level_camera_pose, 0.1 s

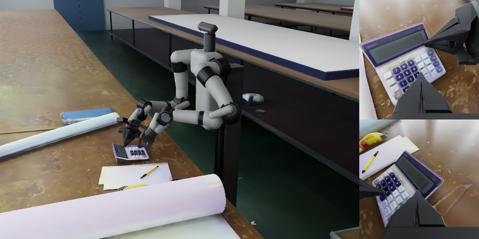R -274 791 1794, -23 58 -78, -90 18 40, 0. L -196 779 1750, -58 77 26, 23 -15 96, 0. Base. Camera 823, 0 34 94, 100 0 0
R432698698477558422410518540000 L451695688442577526523485596000 B500500500

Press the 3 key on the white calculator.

R433700699478560423411519541000 L451697686443578523522487597000
